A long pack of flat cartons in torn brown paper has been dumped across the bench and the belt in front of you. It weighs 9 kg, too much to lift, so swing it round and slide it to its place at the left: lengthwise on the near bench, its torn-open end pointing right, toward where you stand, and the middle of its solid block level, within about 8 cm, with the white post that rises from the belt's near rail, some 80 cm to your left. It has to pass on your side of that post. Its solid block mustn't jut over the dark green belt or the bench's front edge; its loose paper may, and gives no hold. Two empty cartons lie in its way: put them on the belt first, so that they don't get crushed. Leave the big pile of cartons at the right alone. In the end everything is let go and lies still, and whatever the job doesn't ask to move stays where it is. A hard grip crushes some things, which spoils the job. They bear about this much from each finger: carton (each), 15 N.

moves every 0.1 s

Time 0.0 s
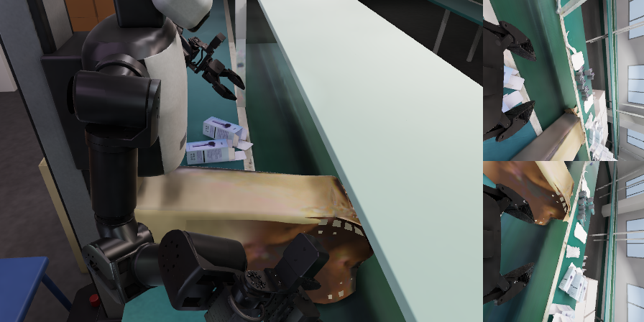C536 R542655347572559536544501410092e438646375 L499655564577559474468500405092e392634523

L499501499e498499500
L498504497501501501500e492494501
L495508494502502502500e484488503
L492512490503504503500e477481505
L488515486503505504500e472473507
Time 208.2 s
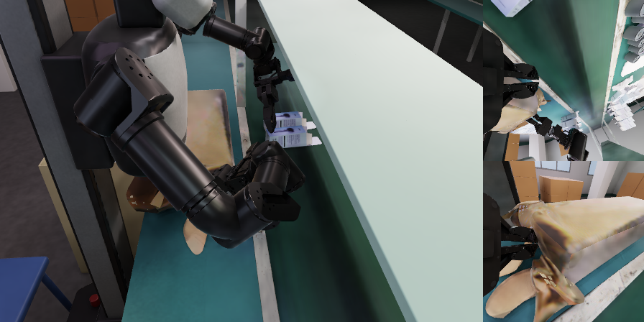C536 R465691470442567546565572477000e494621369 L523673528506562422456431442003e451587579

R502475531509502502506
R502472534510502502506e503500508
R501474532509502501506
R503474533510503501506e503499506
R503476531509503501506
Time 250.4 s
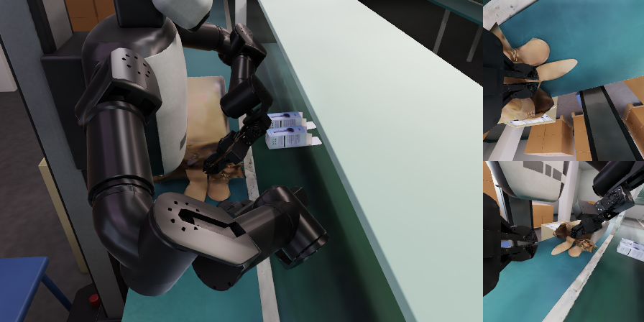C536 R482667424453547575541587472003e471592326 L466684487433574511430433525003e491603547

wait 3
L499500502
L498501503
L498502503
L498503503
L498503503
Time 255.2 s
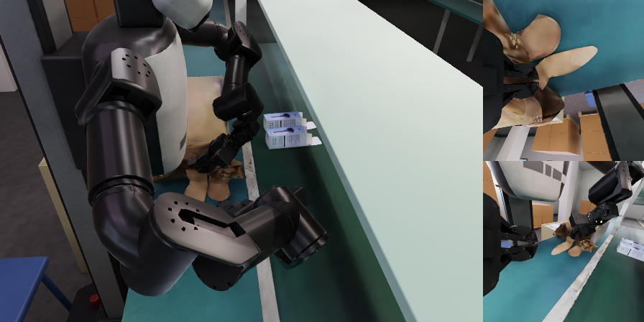C536 R482667424453547575541587472003e471592326 L458693500434573518432431525003e487602552

L498501503
L499501503
L499501504
L500500505
L500500504
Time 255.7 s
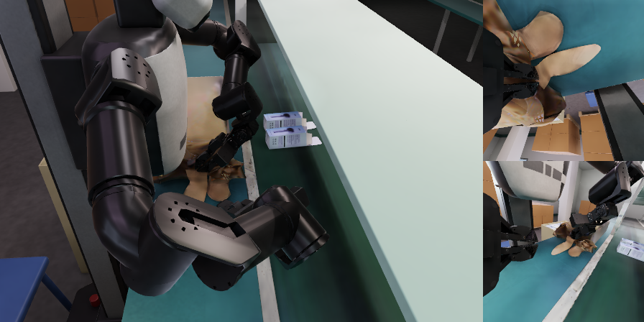C536 R482667424453547575541587472003e471592326 L457693502434573518431431525003e487601553

L500500503
L499500504
L500500505
L500500504
L499500504
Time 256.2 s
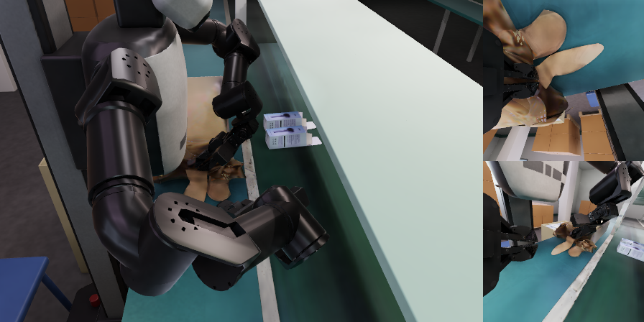C536 R482667424453547575541587472003e471592326 L457693504434573518431432525003e486600554

L499500504
L499500504
L499500505
L500500500
L500500500500500500500
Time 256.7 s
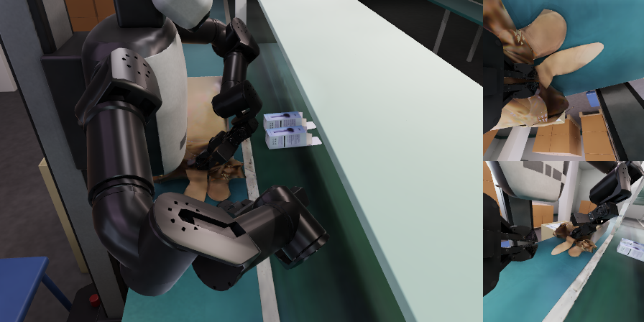C536 R482667424453547575541587472003e471592326 L457693504434573517431432526002e486600555

hold
hold
hold
hold
L500498502
L500495503
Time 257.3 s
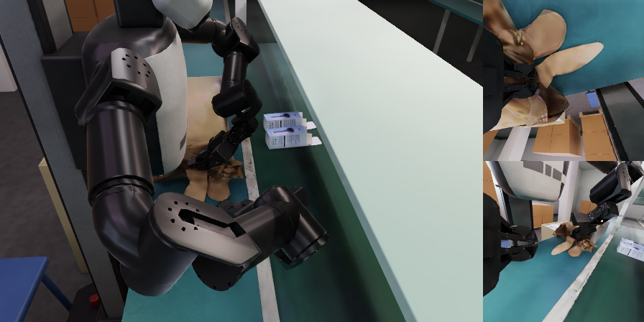C536 R482667424453547575541587472003e471592326 L457692504434573517431432527002e485600555

L499495505501499500500
L498497507
L497499509503499501500
L496499510503498501500
L495500511503498501500
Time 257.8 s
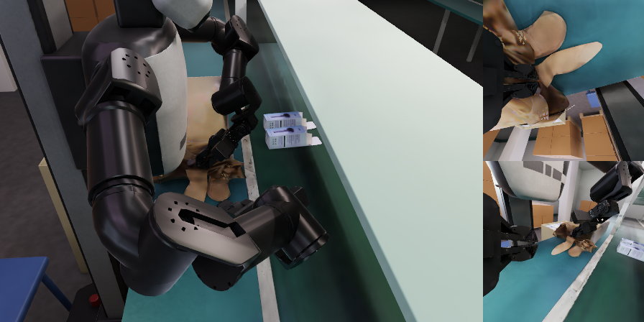C536 R482667424453547575541587472003e471592326 L458691504435575517431434528001e485599556

L495500512504498502505
L495500513504498502505
L496500514504498502505
L495501514505498502505
L495501515505497502505
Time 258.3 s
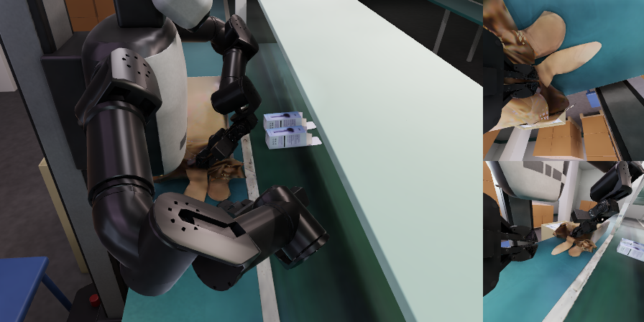C536 R482667424453547575541587472003e471592326 L458691504436575516431434529001e485598557

L494502518505497502505e495498505
L494502517505497502505
L494502518505497502505e495499505
L494502517505498502505
L495502517505498502505
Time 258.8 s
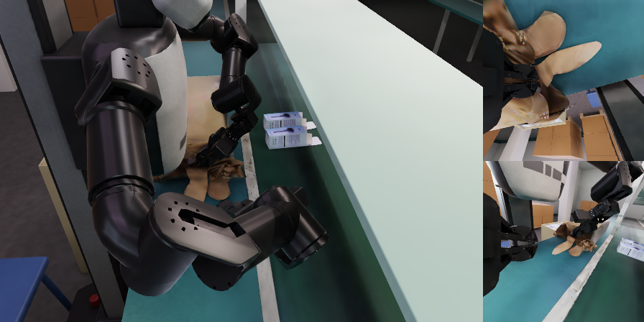C536 R482667424453547575541587472003e471592326 L458691506435575516431434529001e484597558

L495501516505497502505
L495501516505497501505
L495501516505497501505
L495501516505497502506
L495501516505497502506
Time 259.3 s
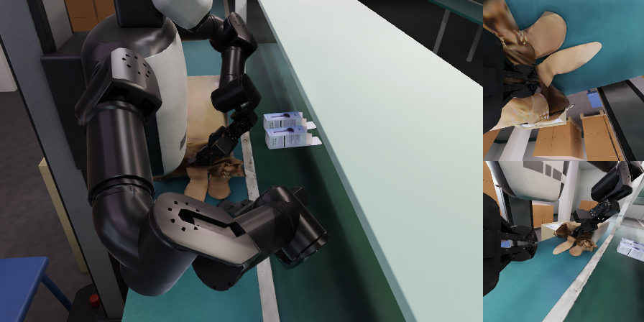C536 R482667424453547575541587472003e471592326 L458691507436575516430434528000e484597559

L495501515505497502506
L495501515505497502506
L495500515505498502506
L495500516505498502506
L494501516505497502506
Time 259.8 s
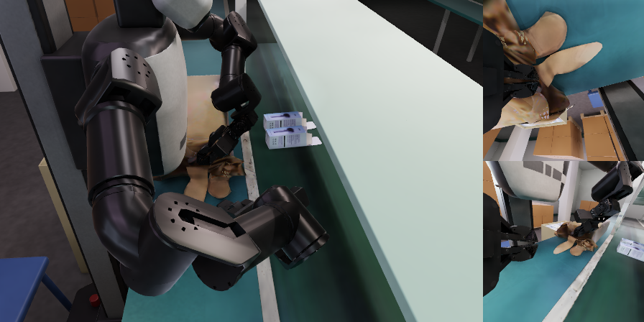C536 R482667424453547575541587472003e471592326 L458691508436575517430434527001e483596559

L493502517505497502506e495499505
L494501516505497502505
L494501516505497502505e496499504
L494501516505497502500
L494501516505498502505
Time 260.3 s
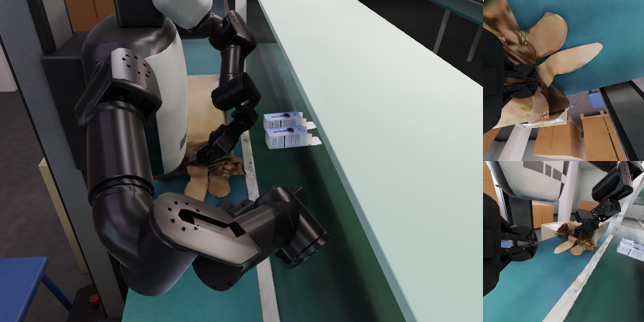C536 R482667424453547575541587472003e471592326 L458690509436575517430434527001e483595560

L494501515504498502505
L493501515504497502505
L493501517505497502500e494498506
L494501517505497502500
L494501516505497502500
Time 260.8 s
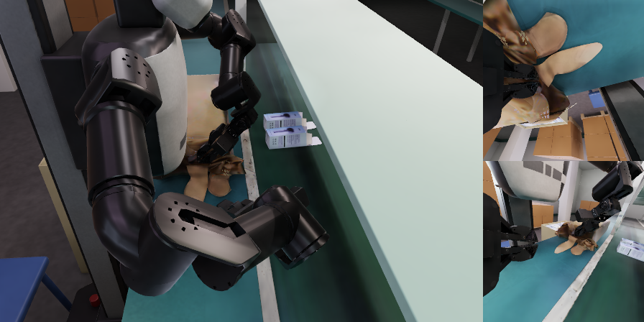C536 R482667424453547575541587472003e471592326 L458690510436575517430434527001e482595561

L494501516505497502500
L494501518505497502500e495497505
L494501517505497502500
L494501516505497502500
L493502517505497502500e495498505
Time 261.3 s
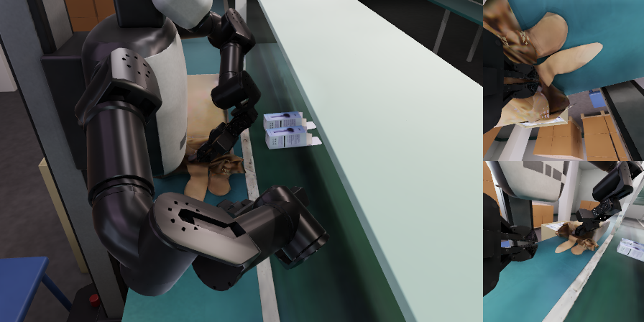C536 R482667424453547575541587472003e471592326 L458690512436575517430434526002e482594561

L494501516505497502500
L494501515505497502500
L494501518505497502500e495498505
L495501517504498502500
L494501516505498502500
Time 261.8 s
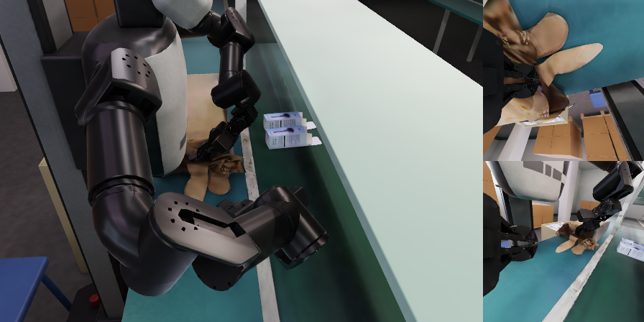C536 R482667424453547575541587472003e471592326 L458689513436575518430434526002e481594562

L494502518505498502500e494498505
L495502517505497502500
L494503520505496502500e493498506
L495502518505497501500
L495502519506497501500e494499505
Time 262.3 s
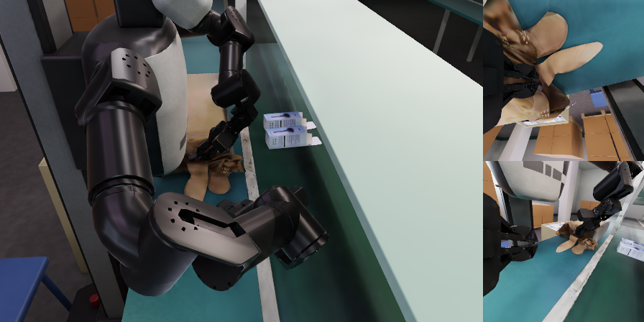C536 R482667424453547575541587472003e471592326 L458689514436575518430434526002e481593563

L495502518505497501500
L496501516505496502500
L497500514504497502500
L497500514504497502500
L497500515505497502500
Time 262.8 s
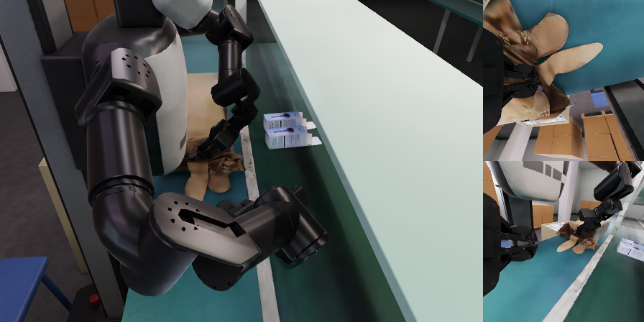C536 R482667424453547575541587472003e471592326 L458689515436575518430434526001e480592564

L496500514505497501500e497498503
L496500515505497501500
L495501515505497502500
L494502518505497502500e494498505
L495502517505497501500
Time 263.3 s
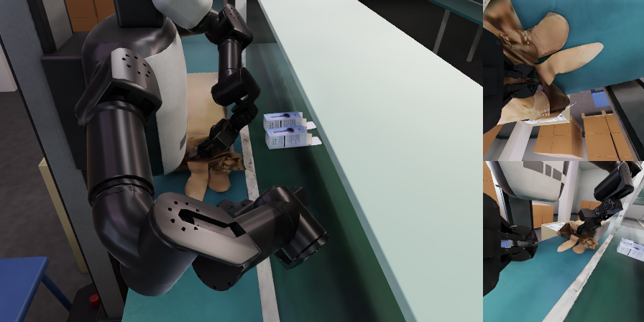C536 R482667424453547575541587472003e471592326 L458689517436574518430433525002e479591564

L495502515505497501500
L495501514504497501500
L496501515504497501500
L496501515505497502500
L496500514505497502500
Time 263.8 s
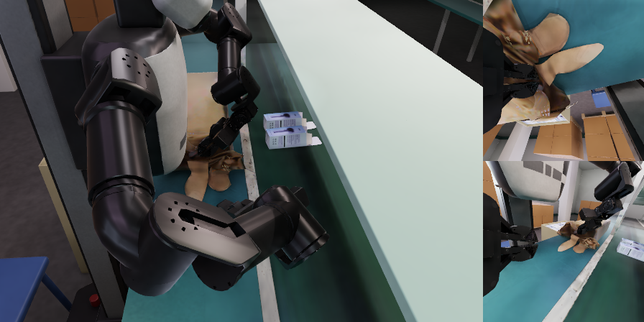C536 R482667424453547575541587472003e471592326 L459688518436575518429434525001e478591565

L496500514505497502500
L496500514505497502500
L496500514504497501500
L496500515504497501500
L495500514504497502500
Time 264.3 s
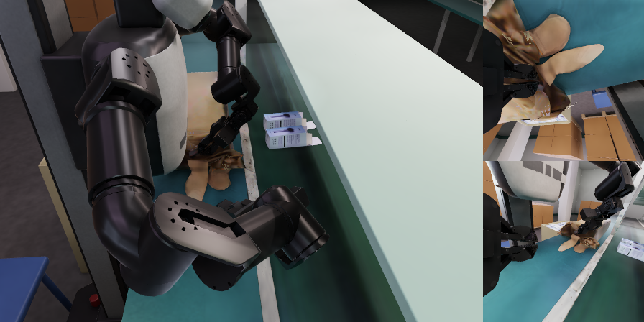C536 R482667424453547575541587472003e471592326 L459688519436575518429434524001e478590566

L495501513504497502500
L495501514505497502505
L496500515505497502505
L496500515505497502505
L496500518505497502500e495497504
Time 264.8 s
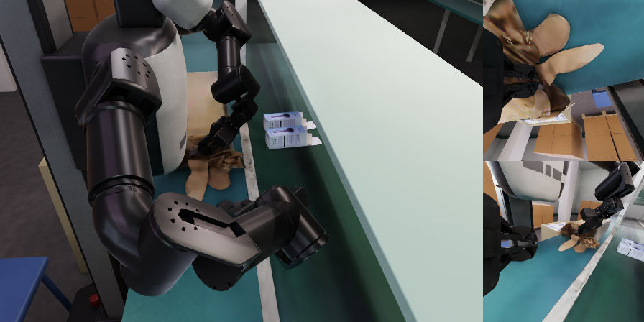C536 R482667424453547575541587472003e471592326 L459688520436575518429434524002e477590566

L496500517505497501500
L495501519505497502500e494497505
L496501517505497502500e494498504
L496501517505497501500
L494503526507495502500e491497507
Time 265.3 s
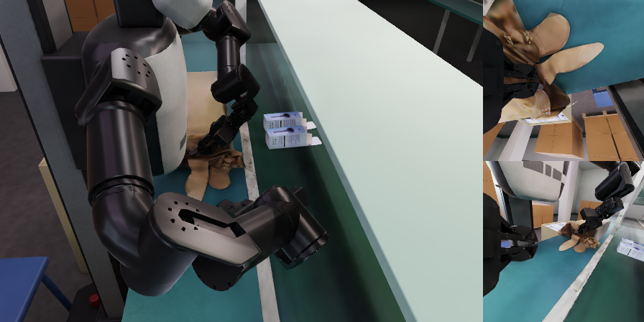C536 R482667424453547575541587472003e471592326 L459687520436575519430434525002e477589566

L495503516505496501500
L493506524507495501500e492498506
L500500500500500500500
L500500500500500500500
hold
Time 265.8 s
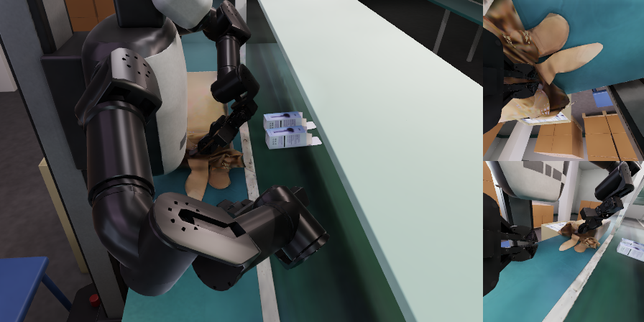C536 R482667424453547575541587472003e471592326 L458687520436575519429433524003e477589566

L501499497
hold
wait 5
L499502498
L498505497502500501500
L499506497
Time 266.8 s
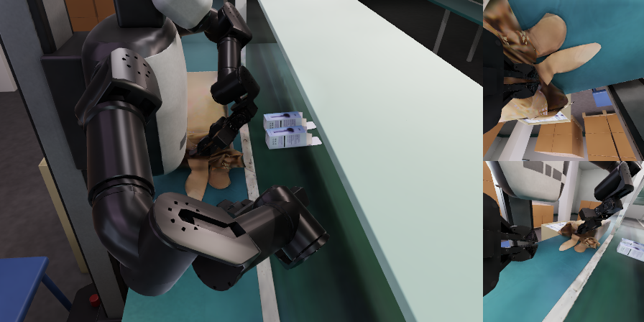C536 R482667424453547575541587472003e471592326 L458688518436574520430433524003e479591565

L499505497502499500500
L499505498
L499505498501500501500
L500504498502500501500
L500502499
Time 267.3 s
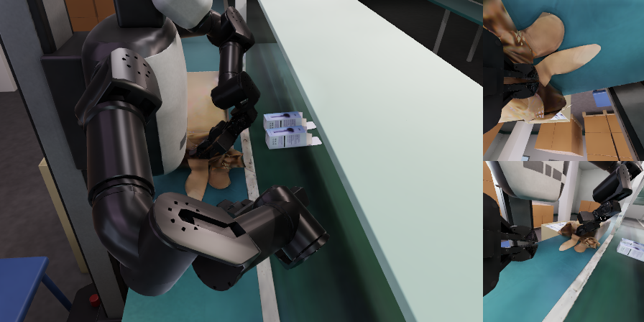C536 R482667424453547575541587472003e471592326 L457690517435573521430432522003e481593562

L500502500
L499503502
L499504502
L499505502
L498505502
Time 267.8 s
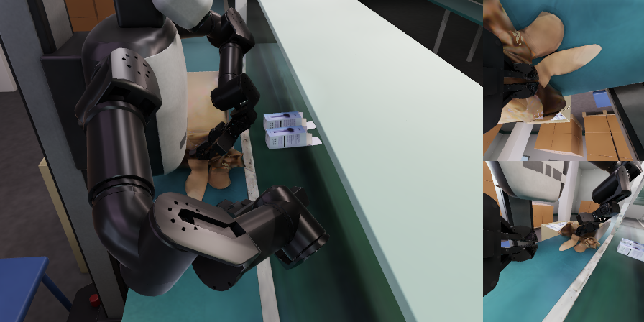C536 R482667424453547575541587472003e471592326 L457691517435573521430432522003e481594562

L498505503
L498505503
L498505503
L498504502
L499502502
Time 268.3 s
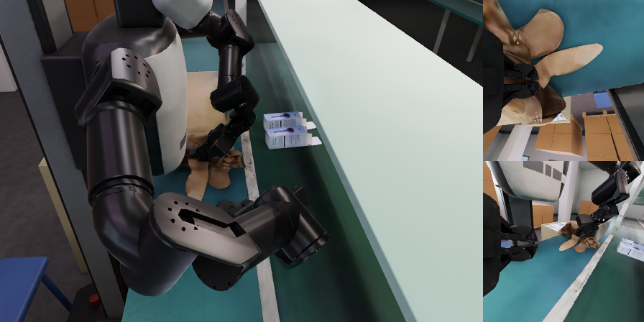C536 R482667424453547575541587472003e471592326 L456693518435573521430431522003e481595562

L500501502
L500501502
L500501502
L500501502
L500499505
L499497509
L499496509
L498497507501499500500
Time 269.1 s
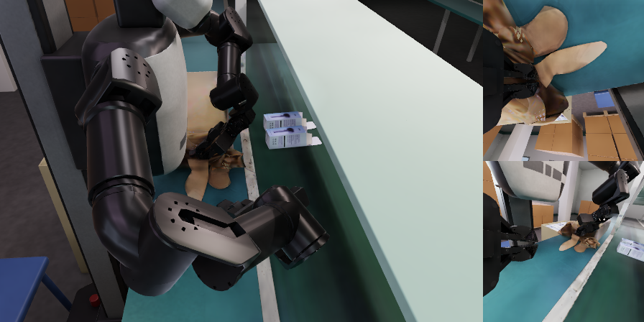C536 R482667424453547575541587472003e471592326 L456692520435573521430432522003e479593564

L498498507
L497499509
L496500510
L495501512503498500500
L495501512504497500500
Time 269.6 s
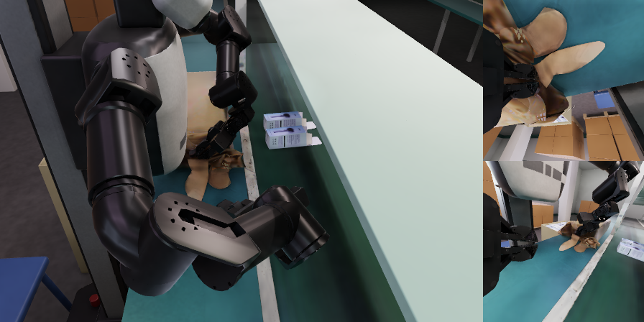C536 R482667424453547575541587472003e471592326 L456692520437575520429434524002e478592565

L495501513504497501500
L496500514505497502500
L496500515505497502500
L496500515505497501500
L496499515505497501500
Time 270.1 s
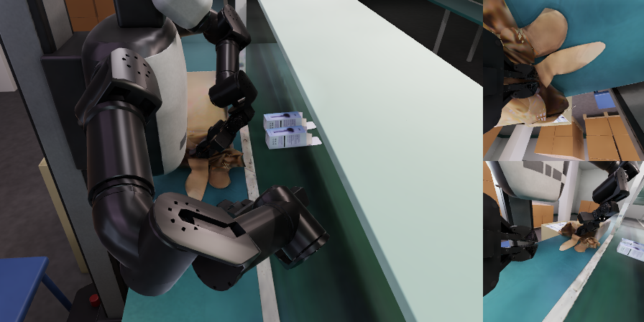C536 R482667424453547575541587472003e471592326 L456692521437575520429434524001e478592566

L495500515505497501500
L495500517505497502500e495498504
L495500516505497502500
L495500515505497501500
L496500515505497501500
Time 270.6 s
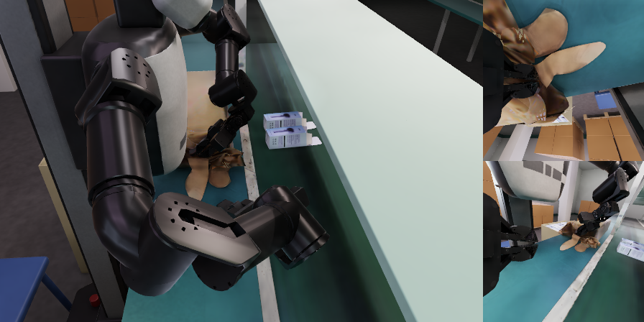C536 R482667424453547575541587472003e471592326 L457692522437575520429434523001e477591566

L496500515505497501500
L495500516505497502500e496498503
L495500516505497502500
L495500515505497501500
L494501515505497501500
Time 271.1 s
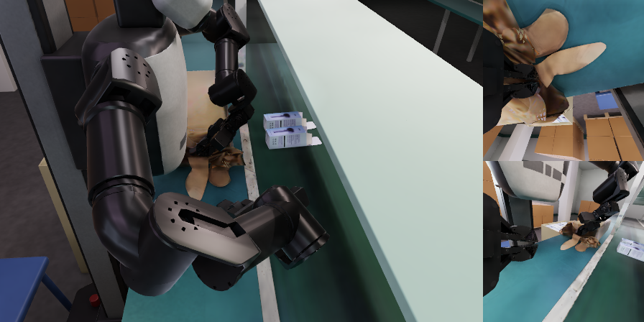C536 R482667424453547575541587472003e471592326 L457692523437575521428434523001e477591567

L494501515505496501500
L494501515505496502500
L495500516505497502500
L496499516505497502500
L496499516505497501500
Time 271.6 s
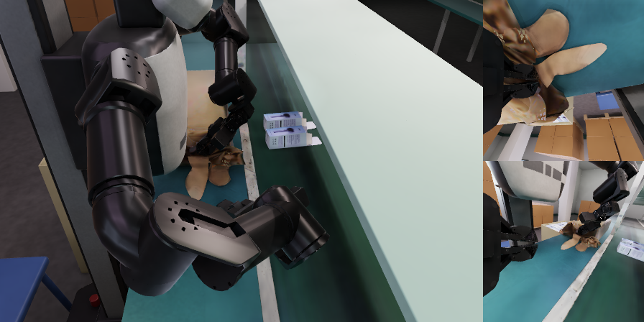C536 R482667424453547575541587472003e471592326 L457691525437575521428434522001e476590567

L496499514505497501500
L496499514505497501500
L496499514504497502500
L496499514504497502500
L495499516505497502500e494497504
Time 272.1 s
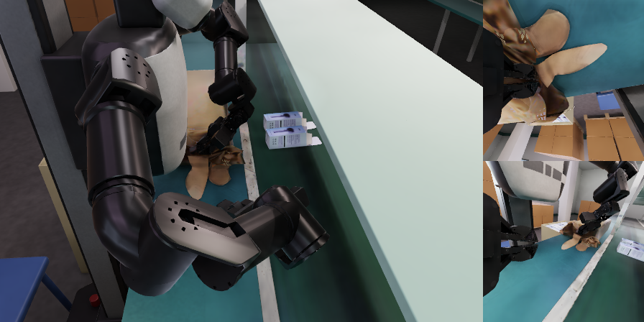C536 R482667424453547575541587472003e471592326 L457691525437575521428434521002e476590568

L496499516505496501500
L495500520506496501500e494498505
L494501520506496501500e493499505
L494500521506496501500e493498505
L493501518505496501500
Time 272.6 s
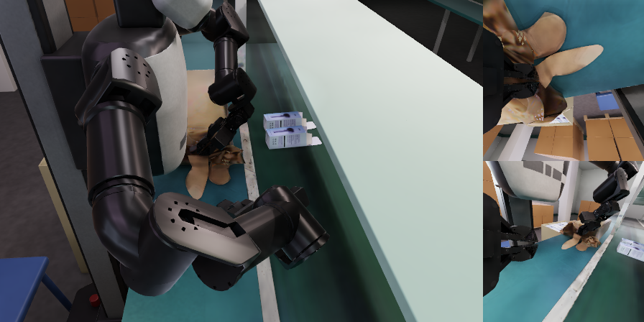C536 R482667424453547575541587472003e471592326 L457691525438575521428434521002e476590567

L492501528507495502500e489496508
L492502519505497502500
L489503530507495502500e488496509
L491502520505496501500
L487504532507495502500e486496510
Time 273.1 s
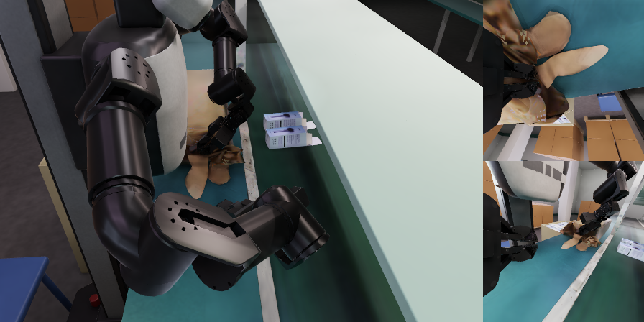C536 R482667424453547575541587472003e471592326 L457692527438576521427435521002e475590568

L490502521505496502500
L500500500500500500500
L500500500
L497502503
L498501499
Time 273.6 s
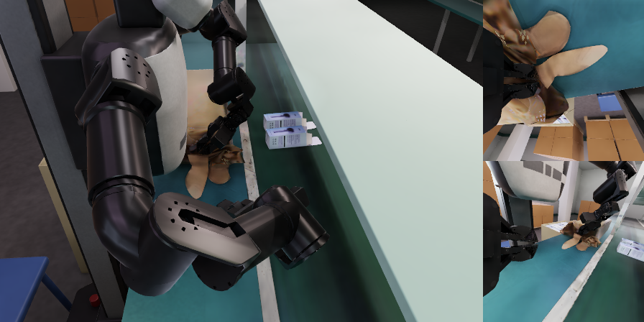C536 R482667424453547575541587472003e471592326 L457692527438576521427435521003e474589569

L500500497e503502498
hold
hold
hold
L501498501501499500500
L500496503502498501500
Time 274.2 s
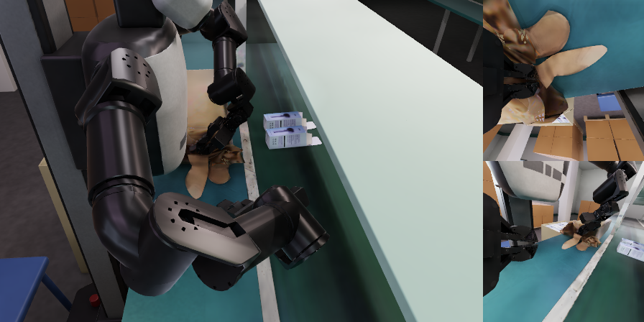C536 R482667424453547575541587472003e471592326 L456692527438575521427434519003e475590568

L499496504503498501500
L500498505503498501500
L499499506503498501500
L498499508503498502500
L497500509503498501500
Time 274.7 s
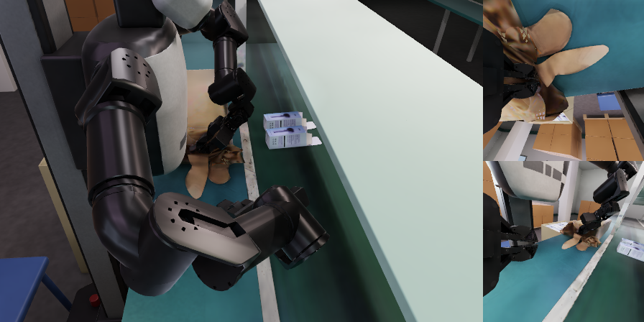C536 R482667424453547575541587472003e471592326 L456691527437574522428433517002e475590568

L497500510503498501500
L497501511503498501500
L497501511504498501500
L497501512504498500500
L497500513504497500500
